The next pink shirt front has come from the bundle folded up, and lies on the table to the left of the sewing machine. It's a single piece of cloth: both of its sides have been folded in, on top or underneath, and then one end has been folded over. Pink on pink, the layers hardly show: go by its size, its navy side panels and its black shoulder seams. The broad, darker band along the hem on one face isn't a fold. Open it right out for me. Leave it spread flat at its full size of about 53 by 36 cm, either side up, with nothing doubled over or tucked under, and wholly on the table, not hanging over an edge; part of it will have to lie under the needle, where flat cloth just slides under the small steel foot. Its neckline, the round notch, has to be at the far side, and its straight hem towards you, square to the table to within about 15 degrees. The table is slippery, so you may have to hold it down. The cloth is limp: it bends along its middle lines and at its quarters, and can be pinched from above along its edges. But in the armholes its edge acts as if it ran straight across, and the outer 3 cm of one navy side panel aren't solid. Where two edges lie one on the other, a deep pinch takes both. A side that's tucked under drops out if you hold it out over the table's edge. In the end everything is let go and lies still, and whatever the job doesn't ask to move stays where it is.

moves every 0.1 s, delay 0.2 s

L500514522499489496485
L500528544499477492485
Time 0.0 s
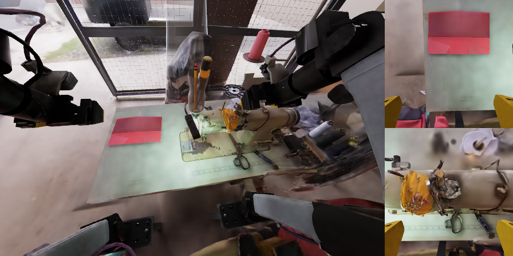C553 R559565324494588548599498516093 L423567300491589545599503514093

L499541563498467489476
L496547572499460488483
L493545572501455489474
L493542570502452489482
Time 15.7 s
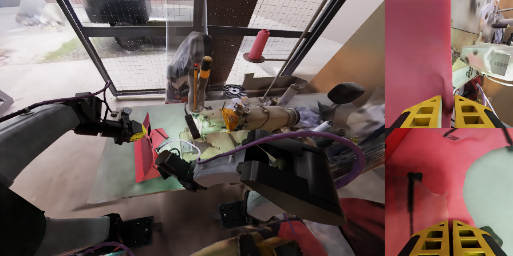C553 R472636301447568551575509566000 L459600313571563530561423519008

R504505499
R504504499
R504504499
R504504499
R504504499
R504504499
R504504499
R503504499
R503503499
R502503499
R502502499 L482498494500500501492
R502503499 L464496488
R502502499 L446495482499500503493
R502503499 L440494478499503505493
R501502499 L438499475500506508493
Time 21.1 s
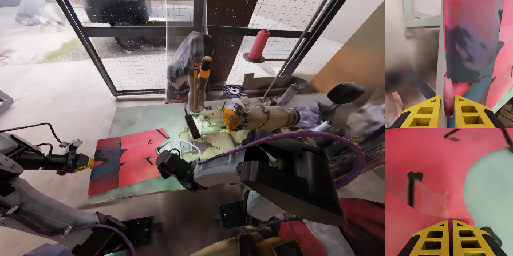C553 R472636302448568551575508565000 L394636293555580525577440523011

R500502498 L499499502
R500502498 L498499503
R500502498 L498499503
R500502498 L493497502501499500508
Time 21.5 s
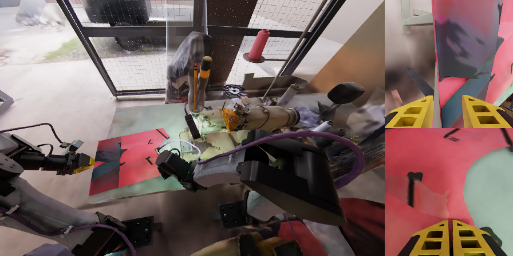C553 R472636302448568551575508565000 L395636293556579523576440522026

R500502498 L488495500501499500508
R503484492 L491475500504509504507
R506467486 L497455500507519508500
R513456473 L517447503512536514500
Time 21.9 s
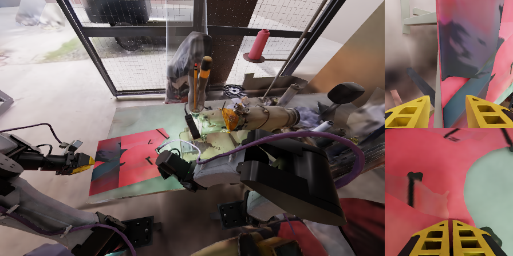C553 R472636302448568551575508565000 L393636292556579524576439522034

R514447464501500503500 L535446505517549518500
R510442462503501508500 L558450509520558522500
R509442463505503511500 L571457510521561523500
R503454480505505511500 L578473508520559521500
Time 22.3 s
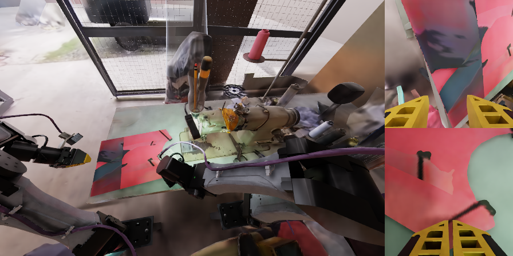C553 R481630288453576545572504569000 L399623296552584513585450482035

R497464495504506512500 L575485510520555521500
R490470508504507512500 L569499514522553521500
R485469509504506514500 L565508520524552522500
R481466510505505516500 L553523523526550522500
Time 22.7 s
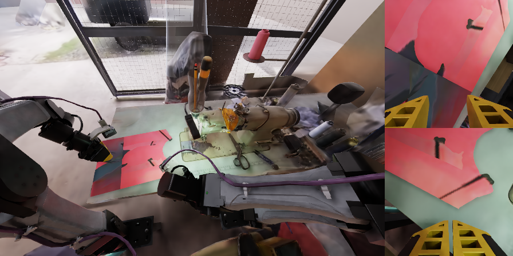C553 R486627281456578545573501569000 L428617297542590495561468428035

R479465509505504516500 L543535525527547521500
R479466508505503516500 L520527524524531515500
R479470506504502515500 L502511526520516511500
R479475504503501513500 L492496528518505507500
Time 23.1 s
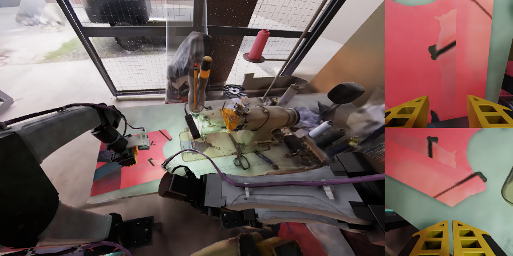C553 R487624282456576548575501566000 L448628297526596489519484403035

R482481502502500510500 L493492524515502505500
R487487501501499507500 L496492519513502503500
R492493499500499504500 L497491517512501503500
R497498499 L498492514510501502500
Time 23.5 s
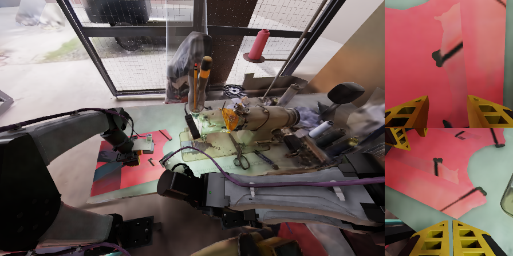C553 R482619284450570551576507565000 L446629301522597495515492402035

R498500499 L499495509507500502500
L500499505503500501500
R500501498
R500501498 L500502499
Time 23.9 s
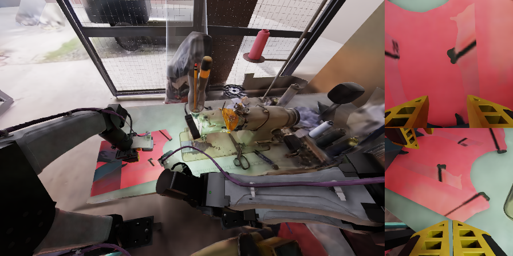C553 R482618284448569551576508565000 L445626305520598504515501401035

R500501498 L501502498
R500501498 L501501498
R500502498 L500501498
R501502498
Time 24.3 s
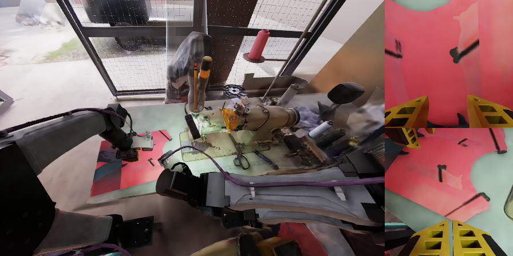C553 R481618284448568551576508565000 L445626305520598505515502401035

R501502498
R501502499
R501502499
R501502499
R501502499
R501502499
R501502500
R501502500
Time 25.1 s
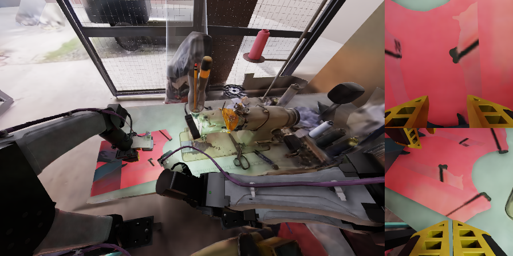C553 R481618283448569551575509566000 L445627305520598504515502401035

hold
R501501500
L510511499499502500500
R501501500 L519522498499503500500
R502501500 L517528500
L510528505
R501501500 L501523510503499500500
L500520511503499500500
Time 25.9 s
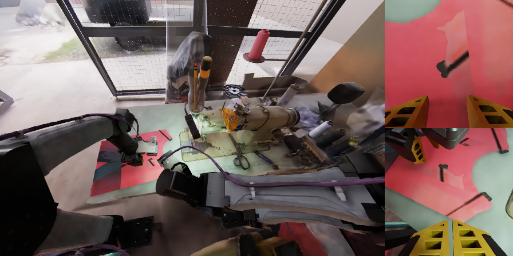C553 R481618283448569551575509566000 L450633302520598500511498401035

L499514510503499500500
L500511509
L500508507
L500507506
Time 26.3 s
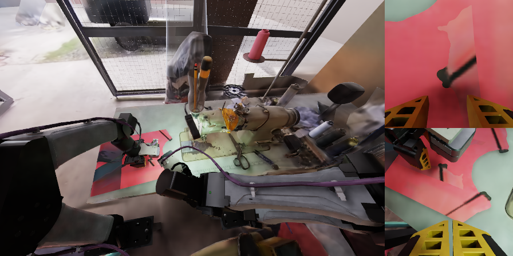C553 R481618283448569551575508566000 L450637303520598502511500401035

L500506505
L500506504
L500506504
L500506504
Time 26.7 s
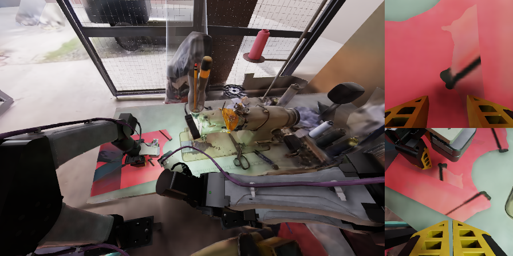C553 R481618283448569551575508566000 L450637303520598503511501401035

L500505503
L500502503
L500502503
L500502502
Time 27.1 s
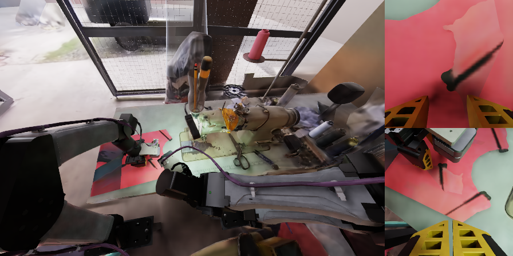C553 R481618283448569551575508566000 L450638304520598503512501401035

L500501502501500500464
L500501502501500500464
L499502503501500500483
L499503499499500500493
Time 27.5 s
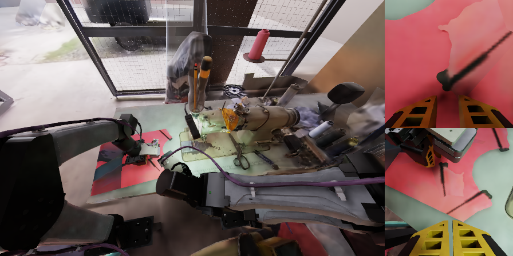C553 R481618283448569551575508566000 L450638304520598504512501401008

L500502499499500500493
L500502499499500500493
L499502499
L499502499
L500502499
L500502499
L499502499
L500502499
L500502499
L499502499
L500496500497497501493
L501489502495494502493
L501488511494483502493
L501488519495473502493
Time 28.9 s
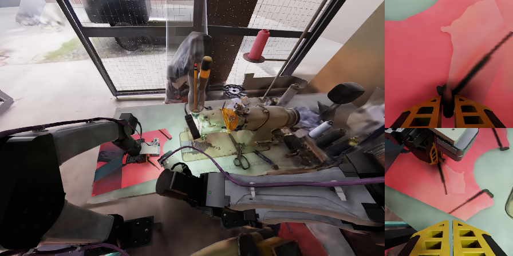C553 R481618283448569551575508566000 L450638305520598503514500401008

L501488524496466501493
L501488526497462500493
L499488529498460500493
L498488531498459500493
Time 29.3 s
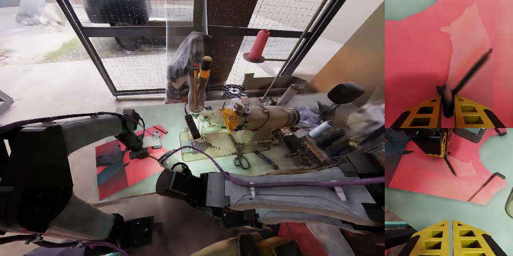C553 R481618283448569551575508566000 L450637311518598504541496409008

L497488534500459500493
L496487536501459500493
L494487535501459500493
L493487536502459501493
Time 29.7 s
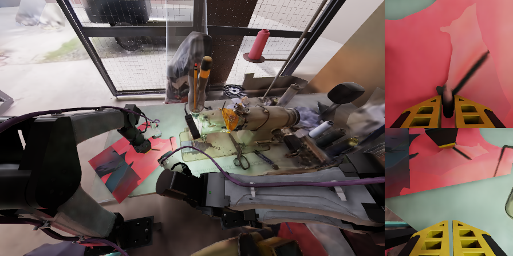C553 R481618283448569551575508566000 L449637317516599507573493432008

L491488534502459501493
L489488533502458501493
L488488531502458500493
L486487531503458500493
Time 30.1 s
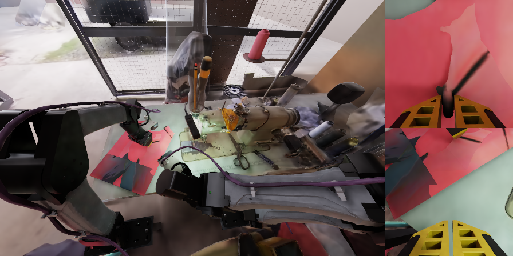C553 R481618283448569551575508566000 L447637324511599510593493464008

R492500508501498500500 L484487528503458500493
R485500516502497499500 L483487527503458500493
R477501523502495499500 L480487526503457500493
R473500527503494501500 L477488524504457501493
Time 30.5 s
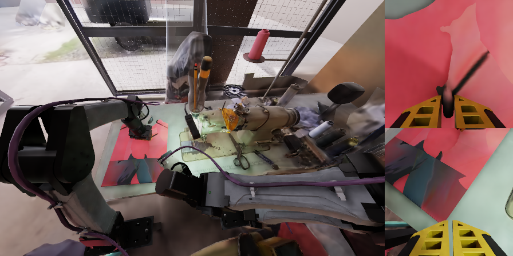C553 R480618284449570550575507566000 L446636330508599512600492502008

R470500526504492502500 L476488522504457501493
R469500525504491503500 L476488520504457501493
R468502524504490503500 L476487520504457501493
R468503525505490503500 L475487518505456501493
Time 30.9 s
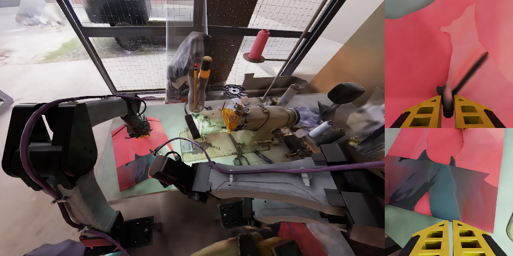C553 R474620293450571550573503569000 L442636333503599514591492540008

R469507524505489503500 L477485517506456498493
R469509523506489503500 L482483517508454495493
R472513522506488503500 L491484517508465494493
R473516521506488504500 L493485514506479497493
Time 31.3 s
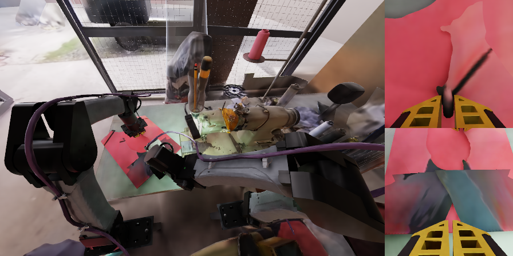C553 R467624300447570548567500574000 L436636335495599514570493572008

R480509515505491504500 L494487512505488499493
R485501509504493505500 L494488511504493500493
R488493505503495506500 L495488510504496500493
R490492505502497506500 L495488510504497500493
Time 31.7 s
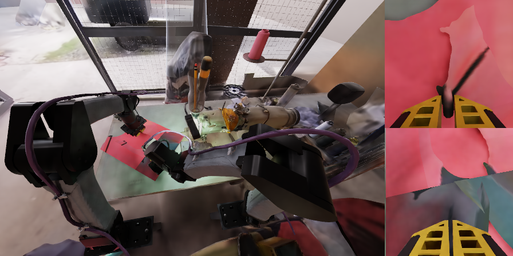C553 R462630304445570546562496578000 L436635336495599515557490582008

R492494505502498505500 L496489508503498500493
R493496505502498504500 L497493504
R495497504501499503500 L499496501
R497500503 L500499498
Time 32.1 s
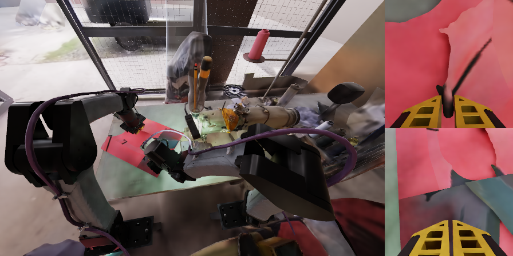C553 R460628304442567546560497580000 L435633340494598519554487583008

hold
hold
hold
hold
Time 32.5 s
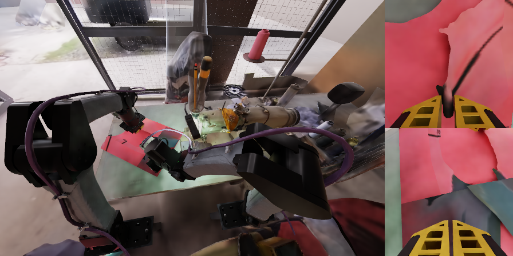C553 R460628305440566546560498580000 L435633340494598519554487583008

hold
R501512500 L501493502502500497493
R501524500 L502488504504500495493
R502528499 L504481508506499492493
R504527498 L506476511508498491493
R506518498 L509469516510497490493
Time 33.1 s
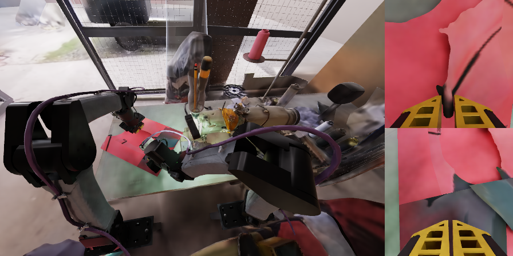C553 R458632306440566546560498580000 L434632340497598520553485583008

R506512498 L511465518510496489493
R507509497 L514460525511494488493
R508509497 L516458529511493487493
R509510496 L522461539510490488493
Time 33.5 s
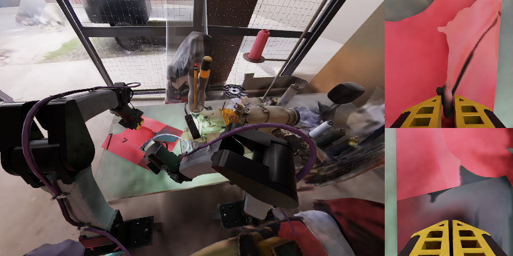C553 R457635306439564547560498580000 L436626346505596527548474584008

R510511496499500497500 L527468546507488488493
R510511496499500497500 L532488555504486491493
R509510496499500497500 L538509557501486493493
R506507497 L538532553499486498493
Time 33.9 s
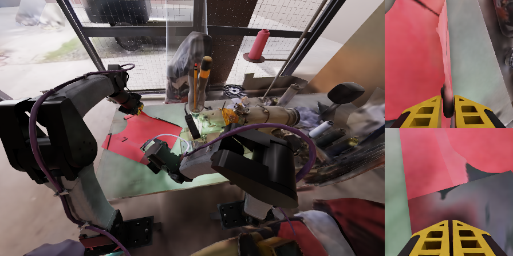C553 R458635306439564547560498580000 L440611362510590541534458584008

R506507497499500497500 L534545550499486502493
R506507497499500497500 L525561540498487507493
R506507497499500497500 L519574532497488510493
R505507498499500497500 L511574517495491511493
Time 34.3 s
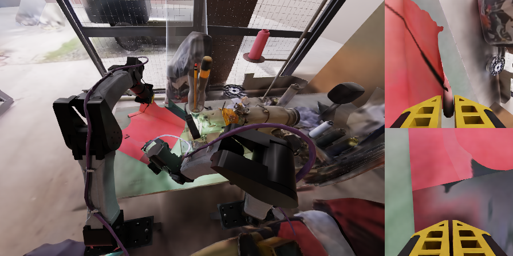C553 R458635306439563547560499580000 L452616382509587549522450584008

R505506498499500497500 L505572504493493512493
R505506498499500497500 L500557493491495510493
R505506498499500497500 L498545486489497508493
R505506499499500497500 L497538483489498506493
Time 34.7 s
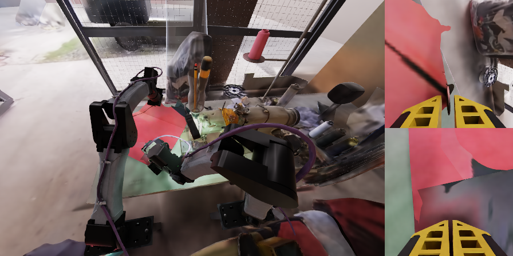C553 R458635305438563546559499581000 L456628391500584554519447583008

R505506499499500497500 L498537482489499505493
R505506499499501497500 L499537483489499505493
R505506499499501497500 L499537483489499505493
R505506499499501497500 L499535483489500504493
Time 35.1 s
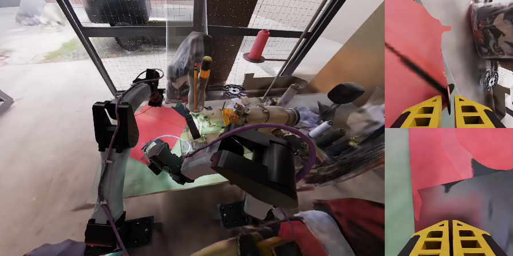C553 R458636305438563546559499581000 L455629391498584554519447583008

R505506499499501497500 L500532483489500503493
R505506499499501497500 L500531482489500502493
R505506499499501497500 L500531483489500502493
R505506499499501497500 L500520491494500501519
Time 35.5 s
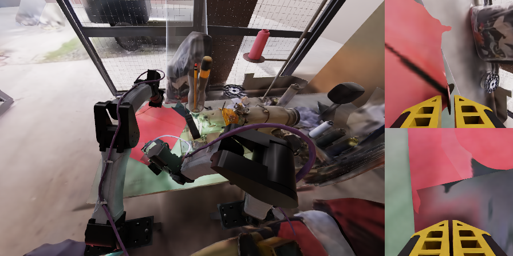C553 R458636305438563546559499581000 L455629392496584554519447583008

R505506499499501497500 L500507498500500500519
R505505499499501497500 L501505502502500498522
R505506499499501497500 L504493511508500497508
R505506499499501497500 L500463506511501497507
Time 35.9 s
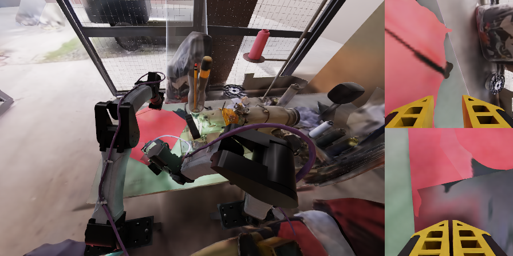C553 R458636305438563546559499581000 L455635388495587548519453586029

R505506500499501497500 L497440495511501497500
R505505499499501497500 L488429474503499500500
R505505499499501497500 L479424457496498503500
R504504500 L471430445492497506500
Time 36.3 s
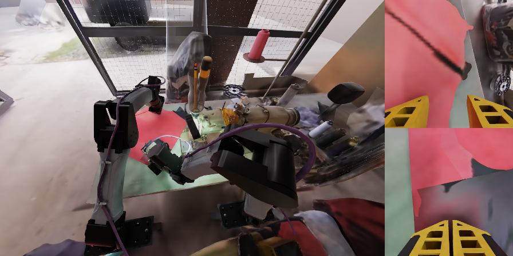C553 R458636305438563546559499581000 L454635382494589545519457588036

R504504500 L465443434489497508500
R504504500 L463462427486497509500
R504504500 L463474427485497510500
R504504500 L464483429486497510500
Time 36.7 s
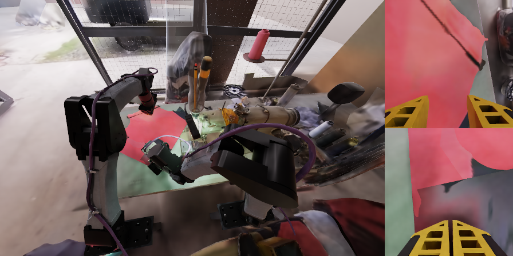C553 R458636305438563546559499581000 L445622364488594531517472594036

R504504500 L465487431486498510500
R504504500 L468499439487498510500
R504504500 L471510448487498511500
R504504500 L480505470494499508500
